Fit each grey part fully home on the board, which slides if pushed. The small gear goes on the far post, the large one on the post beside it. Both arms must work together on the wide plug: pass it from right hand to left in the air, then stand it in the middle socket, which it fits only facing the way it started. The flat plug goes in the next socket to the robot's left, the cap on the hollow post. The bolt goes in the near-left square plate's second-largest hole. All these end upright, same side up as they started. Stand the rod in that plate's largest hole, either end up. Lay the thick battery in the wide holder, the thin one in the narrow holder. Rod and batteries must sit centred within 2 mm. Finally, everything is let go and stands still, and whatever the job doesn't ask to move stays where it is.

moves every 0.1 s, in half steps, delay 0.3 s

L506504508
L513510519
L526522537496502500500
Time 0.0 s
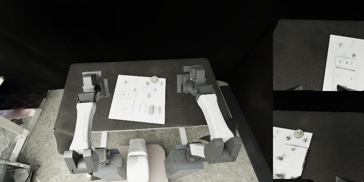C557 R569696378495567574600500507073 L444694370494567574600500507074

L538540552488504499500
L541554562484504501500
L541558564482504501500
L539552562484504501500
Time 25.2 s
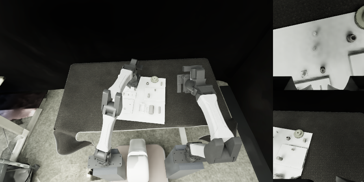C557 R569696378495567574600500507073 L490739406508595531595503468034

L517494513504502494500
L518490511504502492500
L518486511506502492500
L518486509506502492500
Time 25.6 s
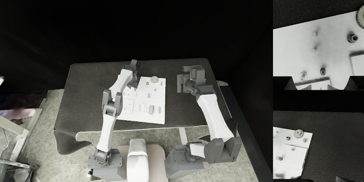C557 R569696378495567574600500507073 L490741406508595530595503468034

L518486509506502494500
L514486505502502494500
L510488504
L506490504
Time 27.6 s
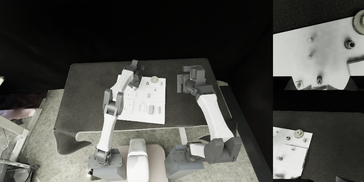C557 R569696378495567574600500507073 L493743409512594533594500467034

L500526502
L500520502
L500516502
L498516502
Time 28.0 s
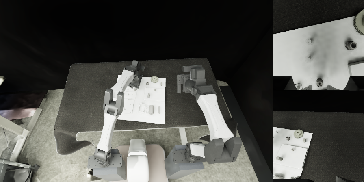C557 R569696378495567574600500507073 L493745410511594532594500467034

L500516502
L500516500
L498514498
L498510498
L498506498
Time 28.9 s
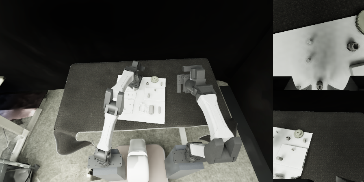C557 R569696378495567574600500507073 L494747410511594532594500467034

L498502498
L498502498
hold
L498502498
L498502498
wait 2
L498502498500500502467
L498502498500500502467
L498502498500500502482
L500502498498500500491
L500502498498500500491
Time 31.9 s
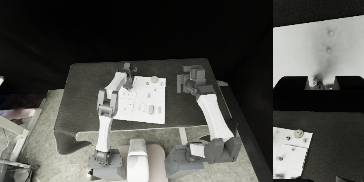C557 R569696378495567574600500507073 L483746408510592537597500474010

L485450517514498497491
L485450517514498497491
L485450517514498497491
L487452513512498499491
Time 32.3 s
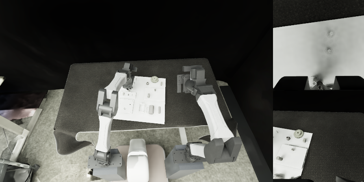C557 R569696378495567574600500507073 L483746408510592538597500474010

L491460514512498501491
L489472512508498500491
L492488506
L500504498
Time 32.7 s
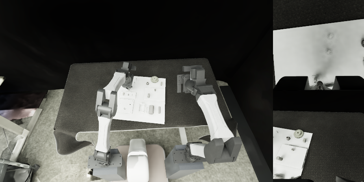C557 R569696378495567574600500507073 L482741410512590542597498475010

L508510496
L510508496
L508508496
L506508498
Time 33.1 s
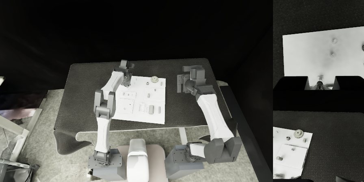C557 R569696378495567574600500507073 L479738411511589545597500477010

L506508500
L506506500
L506506502
L506506500
L504508500
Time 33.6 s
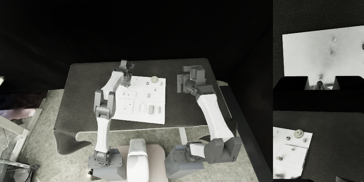C557 R569696378495567574600500507073 L479738411511589544597500476010

L504510498
L504510498
L506514496500502502491
L508516494504502502491
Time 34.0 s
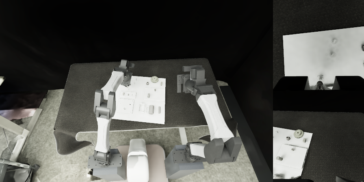C557 R569696378495567574600500507073 L479738411511589544597500476010

L506520492
L499526484496500502491
L493520484494498504491
L492516490
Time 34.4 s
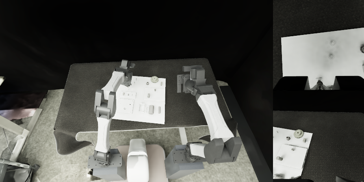C557 R569696378495567574600500507073 L481739412512588546597500475010

L490518490
L490520490
L491520488494498504491
L491520488494498504491
L490520490
L490518490
L490516490
L492514490
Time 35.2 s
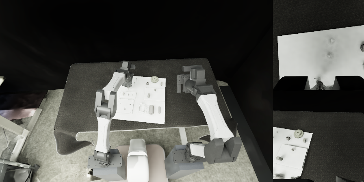C557 R569696378495567574600500507073 L482741411512589545597500475010

L492514490
L494512492
L496508494
L498506496
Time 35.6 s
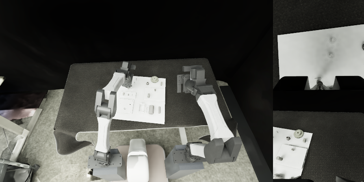C557 R569696378495567574600500507073 L481742411511589544597501475010

L498504496
L498506496
L498504496
L498504496
L498504496
L498504498
L498504496
L498504498
L498504498
L496504498500500498491
L492504500502498498491
L494506498
L498506498
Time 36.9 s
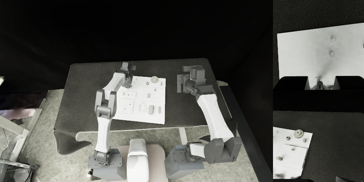C557 R569696378495567574600500507073 L481742410510589544597501475010

L498506500
L498508502
L498508502
L498510502
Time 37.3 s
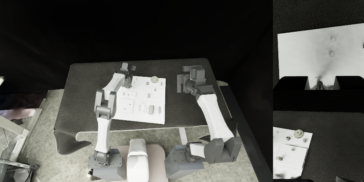C557 R569696378495567574600500507073 L481742410511589545597501475010

L498512502
L498514502496500500491
L498516502492500502491
L498518502490500502491
L500518506492500500491
L500516508
L500516506
L500516506
L500516506
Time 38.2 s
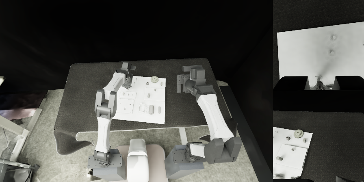C557 R569696378495567574600500507073 L481742410510590543597501475010

L500516506
L502516506
L500516506
L500516506
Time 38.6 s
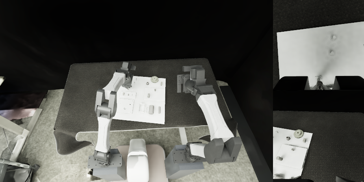C557 R569696378495567574600500507073 L481742410510590542597501475010

L500516506
L500516506
L500516506
L500516506
L500512502
L500510500
L500504500
L500500500
L500492500
L500486502
L502480506
L504478510
L505474518508500496491
L509458530518500493491
L509454532522500491491
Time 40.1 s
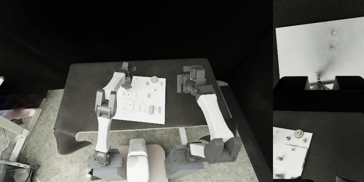C557 R569696378495567574600500507073 L480743407509592538597501475010

L511454531524500491491
L507454520522500493491
L509440522522500491491
L507440522520500493491
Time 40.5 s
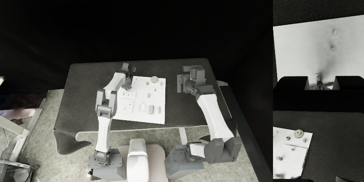C557 R569696378495567574600500507073 L480746408509592538597501475010

L507440522518500493491
L507440522518500493491
L509440522518500493491
L507442520516500493491
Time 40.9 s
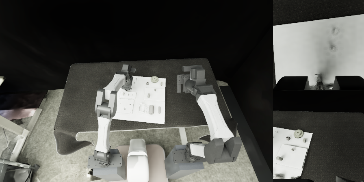C557 R569696378495567574600500507073 L480747407509591540597501475010

L507446520514500495491
L505456518512500497491
L503468518510500496491
L501480516508500498491
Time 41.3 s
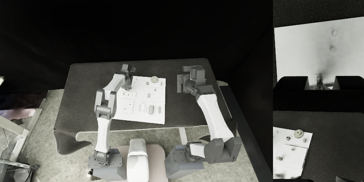C557 R569696378495567574600500507073 L480744408510590542597500476010

L498494506
hold
L498504502
L498504502
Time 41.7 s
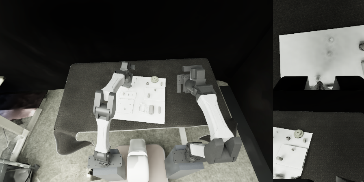C557 R569696378495567574600500507073 L481739410512587547597500475010

L498506500
L500510496
L500510496
L500510496
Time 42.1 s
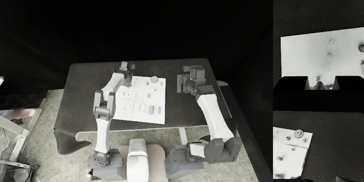C557 R569696378495567574600500507073 L481738411513587548597500476010

L500510496
L500510496
L500510496
L500510496
L496512496502500500491
L492516496508500500491
L490522494
L489522481498500502491
L490506490
L492504492500500502491
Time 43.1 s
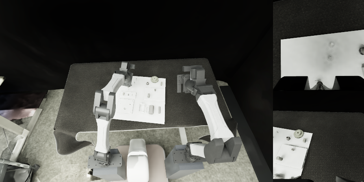C557 R569696378495567574600500507073 L481742411513586550597500476010

L492506492
L492508490
L492506490
L492506490
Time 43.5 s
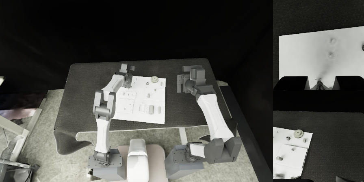C557 R569696378495567574600500507073 L481742411513586550597500476010

L492508490
L492508490
L492506490
L494506490
L494506492
L496504496
L500502496
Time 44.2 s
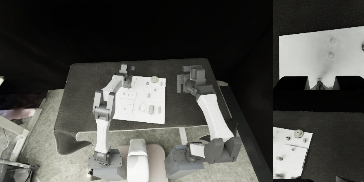C557 R569696378495567574600500507073 L481742410513586550597500476010

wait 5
L500502498
L500502500496498500491
hold
L502502504
L502502506
L502504508
L504504508
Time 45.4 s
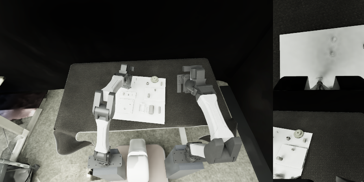C557 R569696378495567574600500507073 L480743410512586550597500476010

L504506508
L504508508
L502510508496498500491
L502514506492498502491
L504516510490498502491
L505516518
L505516522
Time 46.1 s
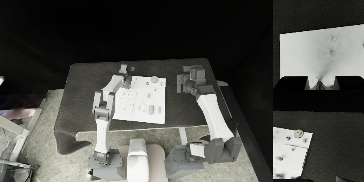C557 R569696378495567574600500507073 L480742408511588547597500476010

L505516522
L507516522
L507516520
L505516516
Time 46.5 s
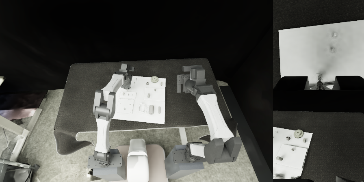C557 R569696378495567574600500507073 L479742408511589545597500476010

L504516508
L502514502
hold
hold
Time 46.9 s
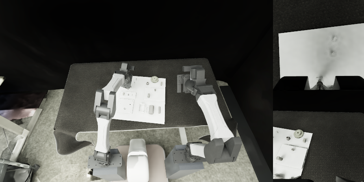C557 R569696378495567574600500507073 L480743410511588545597500476010

R490504500498500500500 L500502500500500500523
R478508497496500500500 L500500500500500500523
R458518496490502502500 L500500500500500500521
R438530493484504503500 L500492500
R428538495476508503500 L502474504506500498500
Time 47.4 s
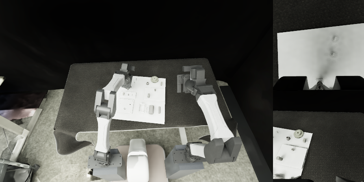C557 R568696378495567574600500506073 L480745411511589544597500476033

R424536496472512503500 L502464504508500498500
R434522503478514503500 L502460504508500498500
R434520505480516505500 L502442506512502497500
R432524503476516505500 L502424508516502497500
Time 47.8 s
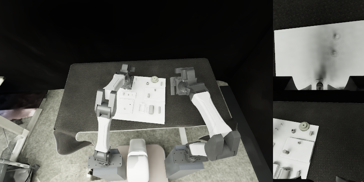C557 R558703375494576565600501508073 L480747410510589543597500476033

R438522505478514505500 L504416510516502497500
R434530503476514505500 L494398504516500497500
R430534501474514505500 L484384499514500497500
R436528501478512505500 L484384503516500497500
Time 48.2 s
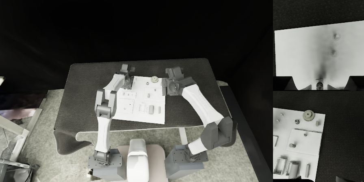C557 R548708373496585552600503503073 L480746410510589544597500476033

R436534499478510505500 L466382500516498497500
R434538497476510507500 L451388486514498497500
R428542497474510509500 L443396479512500497500
R430552491474508509484 L437406471510500498500
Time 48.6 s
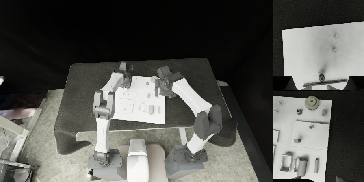C557 R539715372498592538600503497073 L478739408510590543598500478033

R432558489474508509484 L434426455504500498500
R435558487476508509495 L436442447500502498500
R445556487482506507500 L436450445498502498500
R455552488486504505500 L434450445498504500500
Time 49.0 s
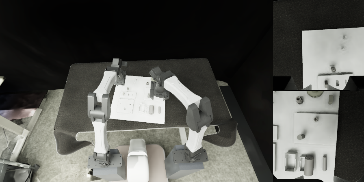C557 R531723371499597525600503492057 L467728406507588546599501483033

R462548490490504506500 L438450447500504500500
R475548487490502504500 L436452449500504500500
R485548483490500502500 L434454447500504498500
R491546480490500500500 L436458447500504498500
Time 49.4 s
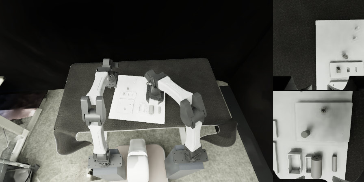C557 R524731370497598517599505489058 L455725399505591542599501487033

R493538482492500500500 L436460445502504498500
R493528484492498500500 L436462445502504500500
R493522484492498498500 L440464445500504500500
R493520486494498500500 L438468445
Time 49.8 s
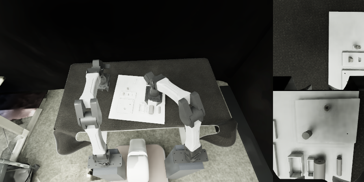C557 R523735370496599516599506487058 L442722392503592539600501490033

R493520488494498498500 L442472447502506500500
R493520486494498498500 L450472450502508500500
R495516488494498500500 L470472465504508500500
R496512492 L479474471506510498500
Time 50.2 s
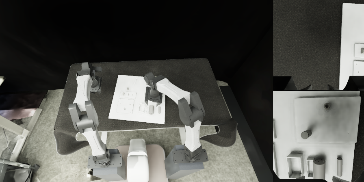C557 R523736370496599516599506487058 L430721384502593536600501494033

R498506498 L485478471506510498500
L483480469506508498500
L485478473506508500500
L491476478508508500500
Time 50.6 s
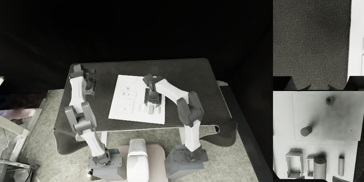C557 R522738368496599513599505488058 L422721380501594534600501494033

L497474482508508500500
L499478484508508498500
L499480486508506498500
L497484484508506500500
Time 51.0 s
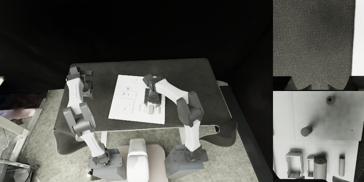C557 R522738368496599513599505488058 L418722377502594533600501493033

L499484486508506500500
L500478492510506500500
L502474496510506500500
L504472496512506501500
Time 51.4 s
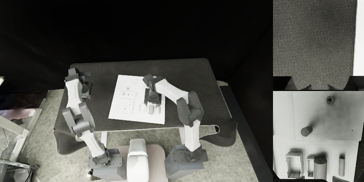C557 R522738368496599513599505488058 L417723375503595532600500493033

L506472496512506501500
L506472496510506500500
L506472496510504500500
L504476498508504500500
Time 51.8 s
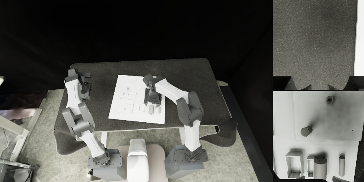C557 R522738368496599513599505488058 L417723375503595532600500493033

L504488498
L502498498
L500504498
hold
